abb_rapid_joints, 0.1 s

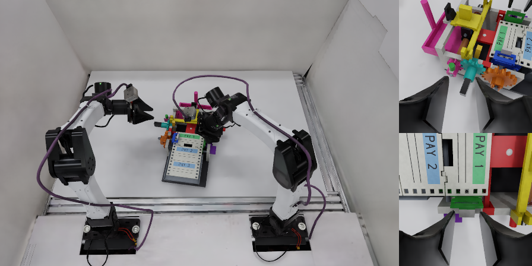R joints 32 104 89 -54 -22 -45, 314 -53 135, 7 50 -87, 99 -14 0, 32. L joints 2 106 79 -33 74 60, 406 173 175, 19 -95 -24, -98 -19 -1, 37. Camera -170 -14 946, 53 -1 -85, -1 -100 0
T_ROB_R: MoveAbsJ [32.4,104.3,89.1,-54.0,-22.2,-44.9], vmax, fine, tool0;
T_ROB_R: g_MoveTo 32.4;
T_ROB_L: MoveAbsJ [2.4,106.2,79.2,-33.5,74.1,60.3], vmax, fine, tool0;
T_ROB_L: g_MoveTo 37.3;

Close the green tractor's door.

T_ROB_R: MoveAbsJ [32.4,104.4,87.1,-52.2,-21.8,-43.6], vmax, fine, tool0;
T_ROB_R: g_MoveTo 32.8;
T_ROB_L: MoveAbsJ [2.3,106.5,79.3,-33.5,73.6,60.2], vmax, fine, tool0;
T_ROB_L: g_MoveTo 37.7;
